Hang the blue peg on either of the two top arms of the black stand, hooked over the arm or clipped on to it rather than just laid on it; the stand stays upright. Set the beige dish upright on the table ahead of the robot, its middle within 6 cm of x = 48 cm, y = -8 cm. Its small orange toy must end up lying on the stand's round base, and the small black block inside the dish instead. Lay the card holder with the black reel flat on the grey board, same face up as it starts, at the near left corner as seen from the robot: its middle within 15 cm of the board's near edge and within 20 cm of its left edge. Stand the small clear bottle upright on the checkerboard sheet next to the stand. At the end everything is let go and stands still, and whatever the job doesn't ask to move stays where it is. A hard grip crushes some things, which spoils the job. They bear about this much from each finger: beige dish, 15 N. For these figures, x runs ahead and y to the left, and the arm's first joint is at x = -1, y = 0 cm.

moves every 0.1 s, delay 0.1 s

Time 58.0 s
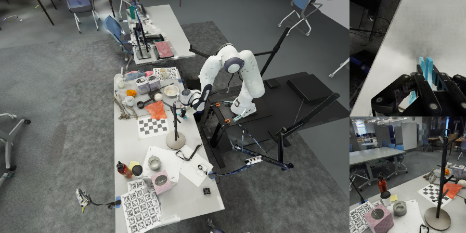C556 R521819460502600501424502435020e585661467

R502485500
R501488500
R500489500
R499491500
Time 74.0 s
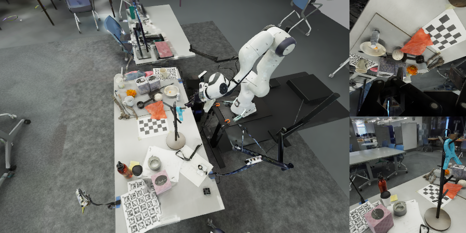C556 R522745447446577534445498416079e646635472

R498525528497505496491
R497526529497505496500
R496527529497505496500
R495530535496506496500
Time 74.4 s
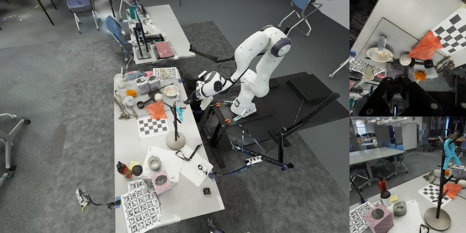C556 R521752457452580535440498420065e642635471

R495524527497504497500
R493525529497504498500
R491526530498504498500
R490529535498505497500
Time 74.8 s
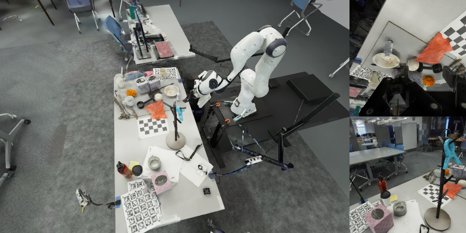C556 R521759466457583535435498424065e636635470

R491523528498504498500
R490525529498504498500
R490527530498504498500
R490530535498505497500
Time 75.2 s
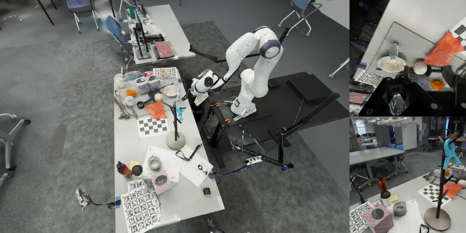C556 R519765475461585535431498428065e630636470

R492525527498503498500
R491526529498503498500
R491528530498504497500
R490531535497505497500
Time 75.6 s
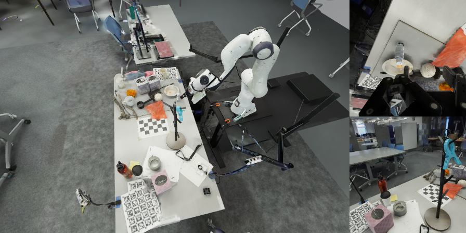C556 R517771484465587535427498432065e622638470

R492525527498504497500
R492527528497504497500
R491529529497505497500
R491530531497505497500
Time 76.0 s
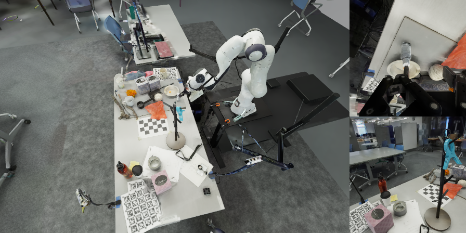C556 R515778493470589535424499436065e615641470

R493526526497504497500
R493525523498503497500
R494522520498503498500
R495520517498503498500
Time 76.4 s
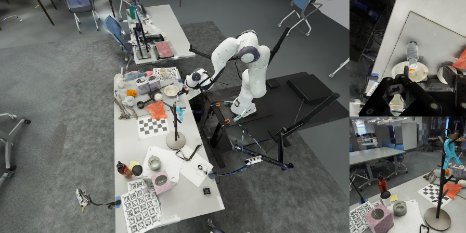C556 R514784501474590534421500439065e607644471

R496518514498503499500
R496516511498502499500
R497514508
R498513506498501499500
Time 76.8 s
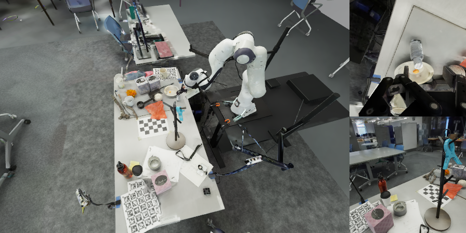C556 R512788506476591534419500442065e603647472

R498512505
R498512505498501499500
R498512505
R499510503
